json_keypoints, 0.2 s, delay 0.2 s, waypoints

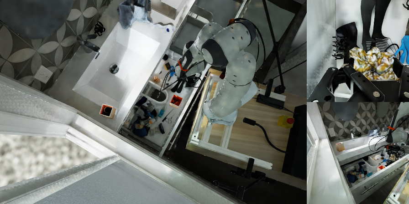R 247 -209 -168, -9 9 -99, 99 -12 -10, 71. Camera 303 345 1194, 7 -20 -98, -94 -33 0
{"arm": {"points": [257.6, -220.0, -49.0, 202.0, -203.5, -163.5, 291.7, -214.6, -172.6]}}

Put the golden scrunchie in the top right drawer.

{"arm": {"points": [241.3, -266.8, 31.1, 206.5, -253.5, -85.8, 256.9, -259.9, -90.4]}}
